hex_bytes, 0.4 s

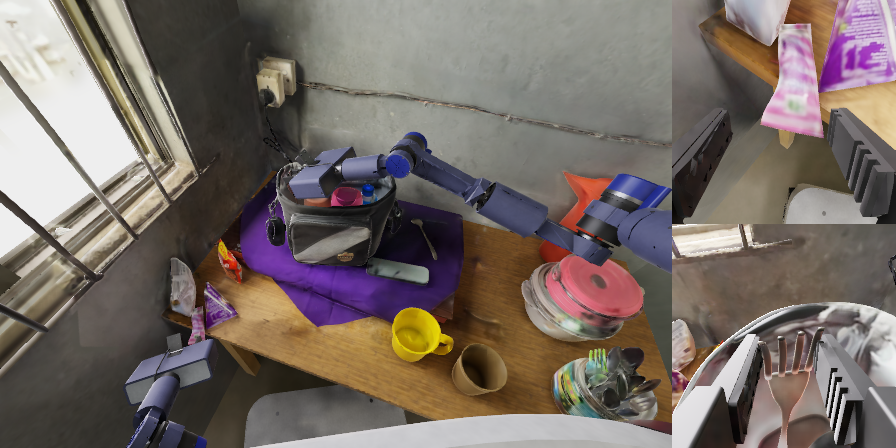R -105 463 553, -79 45 41, 49 7 87, 24. L -349 715 234, -25 69 68, 94 1 33, 45. Base. Head -8 50. Camera 769, 0 76 65, 100 -1 0

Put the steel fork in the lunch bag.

70E83186E7F37F580A9398008008008008008007A0800800800800800
